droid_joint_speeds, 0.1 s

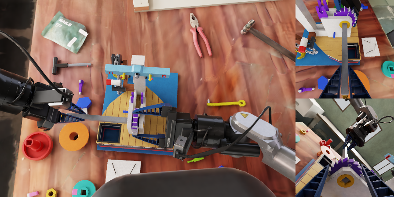R joints -21 -54 46 -102 21 -40 -79, 311 9 142, 15 99 0, 64 -10 77, 71. L joints -53 77 -52 -94 -50 -68 -7, 345 165 143, -11 -70 -70, -99 15 0, 14. Camera 134 -7 775, 37 -3 -93, -7 -100 0

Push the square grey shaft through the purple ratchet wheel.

[0.00, 0.00, 0.00, 0.00, 0.00, 0.00, 0.00, 0.16, 0.00, 0.00, 0.00, -0.01, 0.00, 0.01, 0.00, 1.00]
